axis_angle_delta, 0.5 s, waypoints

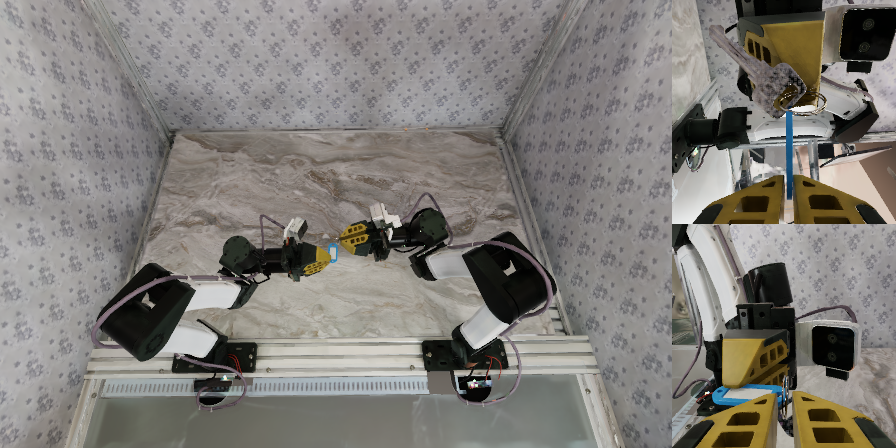R 207 -16 218, -13 99 10, 99 14 -5, 5. L 167 27 208, -2 -100 9, 1 9 100, 2. Camera -177 0 947, 51 0 -86, -1 -100 -1

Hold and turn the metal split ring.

right position: -0.1 0.0 0.6; rotation: 0.44 -0.90 0.01 2.3; gripper: 0.0
left position: -1.3 0.3 -0.4; rotation: -0.28 -0.71 0.65 0.1; gripper: 0.0
